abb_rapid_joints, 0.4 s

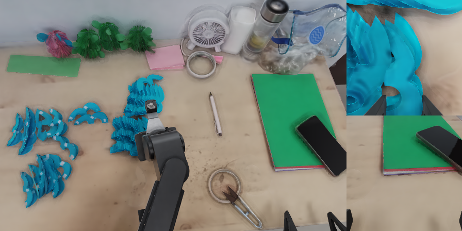R joints 4 6 -2 -104 -5 -1 32, 449 -238 62, 94 -2 -35, -2 -100 1, 99. L joints 52 7 -23 34 8 33 -67, 638 139 16, 32 22 -92, 27 -95 -14, 32. Camera 458 98 666, 37 -2 -93, 1 -100 3
T_ROB_R: MoveAbsJ [3.8,5.6,-1.8,-104.5,-5.1,-1.2,31.6], vmax, fine, tool0;
T_ROB_R: g_MoveTo 99.3;
T_ROB_L: MoveAbsJ [51.7,6.6,-22.6,33.7,7.9,33.3,-66.6], vmax, fine, tool0;
T_ROB_L: g_MoveTo 31.8;

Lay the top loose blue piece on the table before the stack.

T_ROB_R: MoveAbsJ [3.9,5.7,-1.9,-104.3,-5.2,-1.2,31.2], vmax, fine, tool0;
T_ROB_L: MoveAbsJ [50.0,6.0,-30.3,43.9,8.3,39.0,-75.5], vmax, fine, tool0;
T_ROB_L: g_MoveTo 28.4;
